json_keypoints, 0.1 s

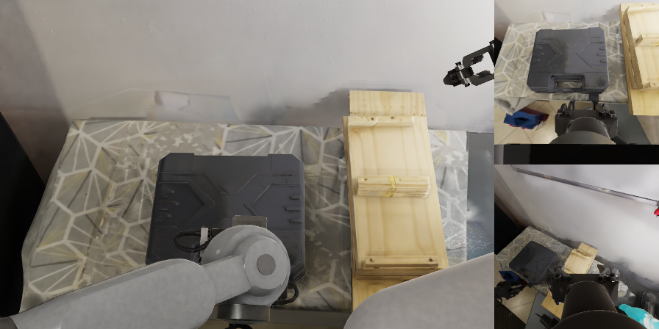R 412 -206 359, 53 10 -84, 15 -99 -2, 89. L 337 125 64, 32 -11 -94, -34 -94 -1, 43. Camera -49 230 994, 54 -15 -83, -31 -95 -4
{"right": {"points": [348.5, -217.5, 460.4, 403.6, -151.8, 360.2, 419.9, -259.9, 357.9]}, "left": {"points": [298.6, 137.6, 176.4, 326.6, 95.1, 63.2, 347.9, 154.8, 63.8]}}

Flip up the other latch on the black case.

{"left": {"points": [277.8, 179.4, 157.9, 324.8, 127.9, 55.1, 346.8, 188.1, 54.9]}}
